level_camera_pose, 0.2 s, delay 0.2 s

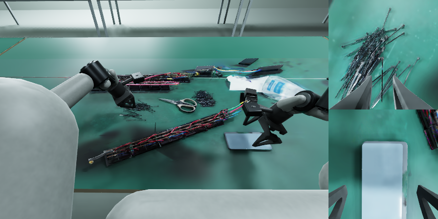R 301 468 344, -42 91 0, 1 1 100, 90. L -141 469 499, 37 91 20, 47 0 -89, 27. Base. Camera 524, -1 71 70, 100 1 0
R575617336458591500501501600090 L465617375537591520547500411027 B500500500

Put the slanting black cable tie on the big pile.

R575618337458591500501500600089 L465620375538591520546500411027
